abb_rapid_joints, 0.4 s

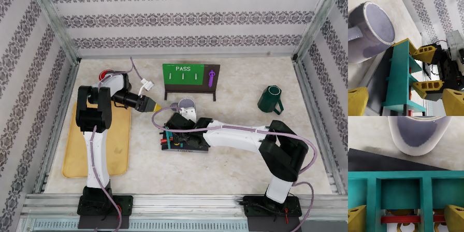R joints 59 101 67 -33 24 44, 264 -5 84, 54 7 -84, 16 -99 1, 73. L joints -5 131 96 -85 74 60, 352 113 120, -22 -94 -24, -51 -10 85, 73. Camera -185 17 963, 51 3 -86, 1 -100 -3
T_ROB_R: MoveAbsJ [58.9,101.4,67.0,-33.2,24.5,44.2], vmax, fine, tool0;
T_ROB_R: g_MoveTo 73.0;
T_ROB_L: MoveAbsJ [-5.3,131.4,95.7,-84.7,74.4,60.5], vmax, fine, tool0;
T_ROB_L: g_MoveTo 73.0;

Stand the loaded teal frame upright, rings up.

T_ROB_R: MoveAbsJ [61.1,92.7,64.6,-35.4,21.9,44.9], vmax, fine, tool0;
T_ROB_L: g_MoveTo 73.3;
